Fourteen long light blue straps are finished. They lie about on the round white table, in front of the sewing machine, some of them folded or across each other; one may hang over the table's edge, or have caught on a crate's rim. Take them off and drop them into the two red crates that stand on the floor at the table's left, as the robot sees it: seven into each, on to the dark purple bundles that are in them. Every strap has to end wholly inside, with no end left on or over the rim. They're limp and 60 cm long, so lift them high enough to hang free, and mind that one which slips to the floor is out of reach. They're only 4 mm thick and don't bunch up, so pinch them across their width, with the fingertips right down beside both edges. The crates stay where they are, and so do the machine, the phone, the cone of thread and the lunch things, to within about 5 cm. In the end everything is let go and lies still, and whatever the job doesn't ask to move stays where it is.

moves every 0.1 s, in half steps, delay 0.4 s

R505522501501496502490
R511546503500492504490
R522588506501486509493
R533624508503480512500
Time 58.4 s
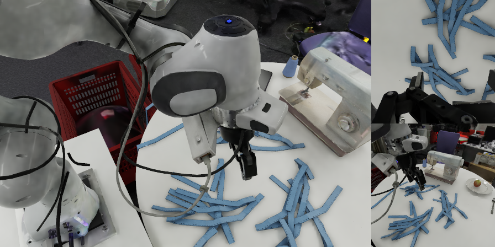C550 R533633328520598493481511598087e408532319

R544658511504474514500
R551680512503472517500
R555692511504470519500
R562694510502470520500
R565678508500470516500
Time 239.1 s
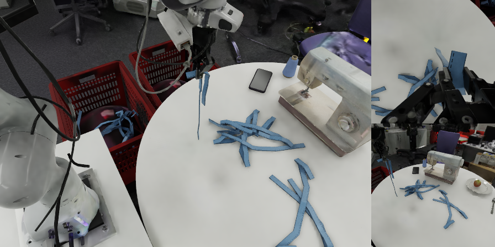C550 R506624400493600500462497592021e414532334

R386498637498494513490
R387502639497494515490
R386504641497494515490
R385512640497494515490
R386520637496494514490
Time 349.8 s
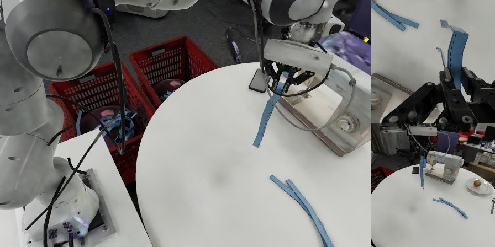C550 R565624381500600500411500545019e455542334

hold
hold
hold
hold
hold
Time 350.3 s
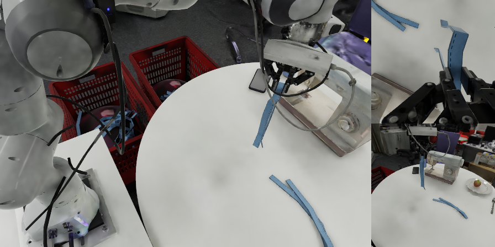C550 R565624381500600500411500545019e455542334

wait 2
R489500520502498499490
R478500541
R458498578505494497490
R441498609509494495490
R422496636510494494490
R407494650509492492490
R400490654511492491490
R398488653511492491490
R400490649511494491490
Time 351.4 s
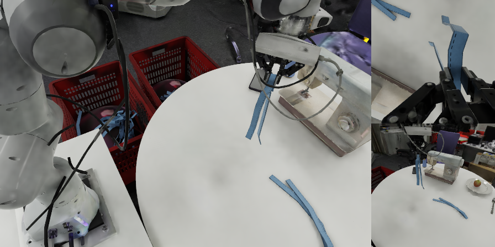C550 R560624393500600504409499541019e454542336

R404490647511494491490
R406492648511494491490
R409494649511494491490
R411494652511492491490
R418498655511492491490
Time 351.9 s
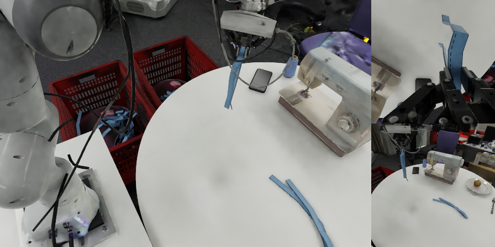C550 R543624426504599512406500535019e449540342

R422500660510492489490
R427500664511492491490
R428500670511492491490
R430500673511492491490
R431506675511492491490
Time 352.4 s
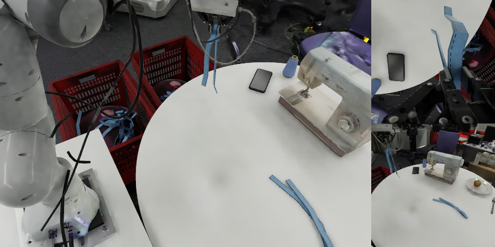C550 R523622456507598520404501529019e447541348

R433512679512492493490
R435530678512492493490
R440546677511492491490
R448572672513492490490
R452592667513492490490
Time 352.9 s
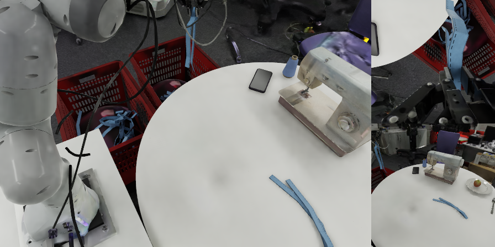C550 R506622486510595528403503523019e450547359

R460618653513492490490
R468634642512492488490
R478652624512492488490
R484662611513490487490
R495670594513490487490
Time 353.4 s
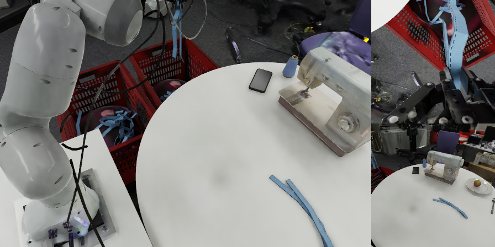C550 R491632516511592537402505517019e452562377

R501674581514490485490
R503664568512490486490
R502650559512490486490
R503618552510490485490
R504592546510490485490
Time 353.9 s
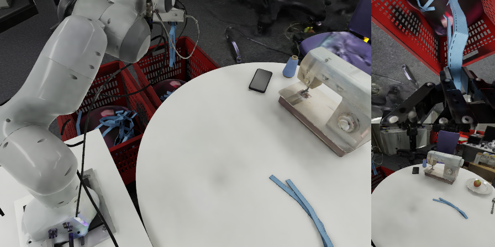C550 R485663534511589544401506512019e453584392

R503562540508492486490
R501540534506492487490
R502522527504494486530
R499512522502494487530
R498504517502494487530
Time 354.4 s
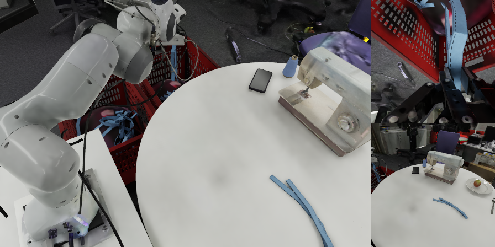C550 R485689541511586550401507509019e451605399

R496502514500494488522
R496502509498494489513
R496504509498494489505
R495506508498494489500
R494506506498496492500
